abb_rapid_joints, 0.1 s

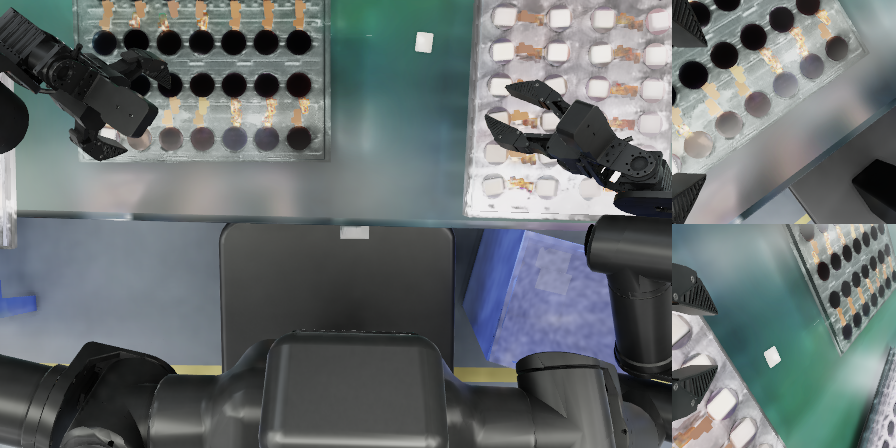R joints 23 -37 -20 -142 0 56 68, 363 -249 102, 38 55 -74, 83 -56 0, 48. L joints 69 103 59 -112 13 -3 -78, 342 290 127, -15 -20 -97, -81 58 1, 108. Camera 276 7 1070, -10 0 -100, 1 -100 0
T_ROB_R: MoveAbsJ [22.8,-36.5,-19.7,-141.7,-0.1,56.0,67.8], vmax, fine, tool0;
T_ROB_R: g_MoveTo 48.2;
T_ROB_L: MoveAbsJ [69.1,103.5,59.4,-111.8,13.0,-2.8,-77.9], vmax, fine, tool0;
T_ROB_L: g_MoveTo 107.8;

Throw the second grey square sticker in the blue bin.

T_ROB_R: MoveAbsJ [4.6,-42.4,-1.2,-133.0,0.2,56.6,66.3], vmax, fine, tool0;
T_ROB_R: g_MoveTo 49.2;
T_ROB_L: g_MoveTo 107.5;
